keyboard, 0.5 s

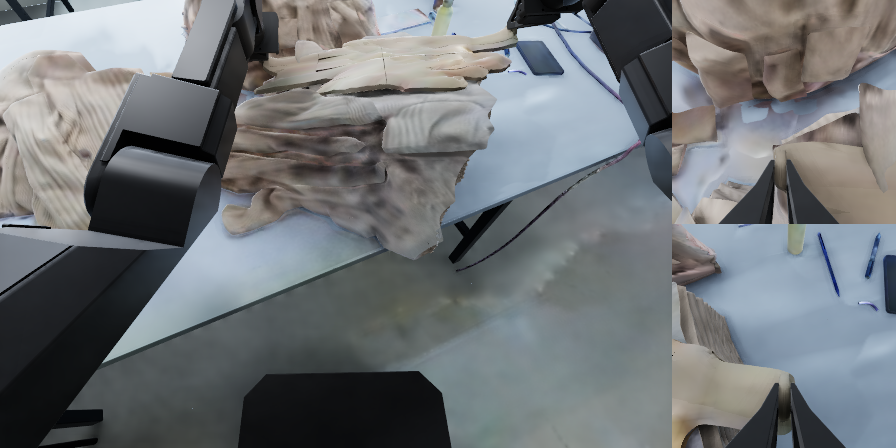R 333 281 606, -9 80 60, 99 1 14, 9. L -152 343 606, -1 79 61, 100 1 1, 9. Base. Camera 507, 0 86 51, 100 0 0

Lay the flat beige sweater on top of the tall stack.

R> d1 f1 x9 L> d5 f1 w1 x9
